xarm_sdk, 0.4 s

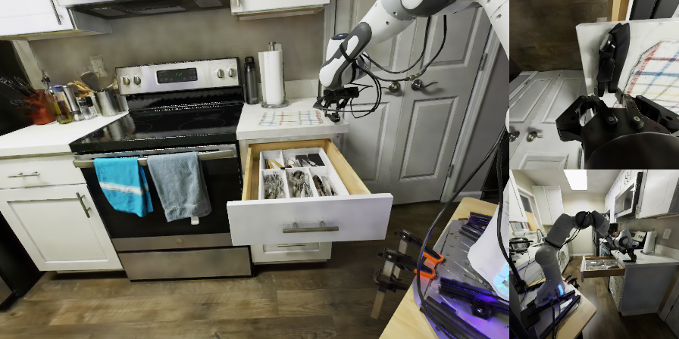R 680 -401 21, 26 -32 -91, 73 69 -4, 44. Camera 59 607 321, 69 -58 -44, -67 -74 -7
arm.set_servo_cartesian([680.3, -401.1, 20.9, -177.6, 24.2, 134.3])
arm.set_gripper_position(429)

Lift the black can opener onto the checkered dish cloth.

arm.set_servo_cartesian([680.8, -406.0, 22.8, -177.5, 25.4, 133.4])
arm.set_gripper_position(601)
